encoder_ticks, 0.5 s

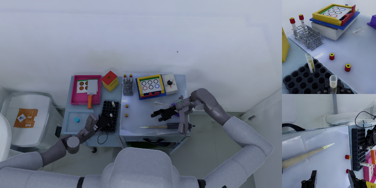R joints 67 56 -85 -92 -17 -59 30, 354 -83 76, -17 75 -64, 11 66 74, 59. L joints -55 82 109 -119 -54 -22 7, 368 169 48, 66 -67 -34, -71 -71 0, 11. Camera 30 -1 1134, 40 1 -92, 2 -100 0
2811,2687,1076,1004,1850,1380,2395,59,1424,2977,3289,698,1438,1801,2128,11

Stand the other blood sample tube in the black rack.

2999,2656,903,1021,1511,1272,2090,60,1424,2977,3289,698,1438,1801,2128,0
